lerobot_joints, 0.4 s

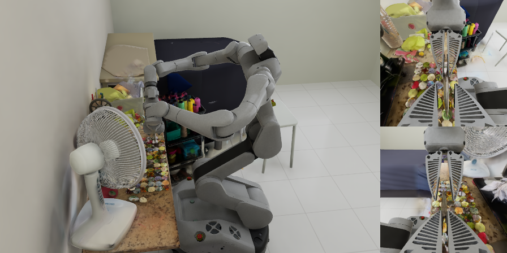R joints -29 -53 -44 -97 28 -24 69, 365 -33 143, 0 79 -61, 100 0 0, 10. L joints -9 57 85 -104 -45 32 -53, 365 21 156, 0 -64 -76, -100 -1 0, 38. Base. Camera 364 1553 1238, -10 -82 -56, -99 12 0
{"right_j1.pos": -28.8, "right_j2.pos": -52.7, "right_j3.pos": -43.7, "right_j4.pos": -97.0, "right_j5.pos": 28.2, "right_j6.pos": -24.0, "right_j7.pos": 68.6, "right_grip.pos": 9, "left_j1.pos": -8.5, "left_j2.pos": 57.4, "left_j3.pos": 84.6, "left_j4.pos": -104.1, "left_j5.pos": -45.0, "left_j6.pos": 31.7, "left_j7.pos": -53.3, "left_grip.pos": 32, "forward.pos": 0.0, "left.pos": 0.0, "turn_left.pos": 0.0}

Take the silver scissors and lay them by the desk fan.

{"right_j1.pos": -28.8, "right_j2.pos": -52.7, "right_j3.pos": -43.7, "right_j4.pos": -97.0, "right_j5.pos": 28.2, "right_j6.pos": -24.0, "right_j7.pos": 68.6, "right_grip.pos": 3, "left_j1.pos": -6.8, "left_j2.pos": 54.9, "left_j3.pos": 85.2, "left_j4.pos": -102.9, "left_j5.pos": -45.0, "left_j6.pos": 31.7, "left_j7.pos": -51.1, "left_grip.pos": 28, "forward.pos": 0.0, "left.pos": 0.0, "turn_left.pos": 0.0}
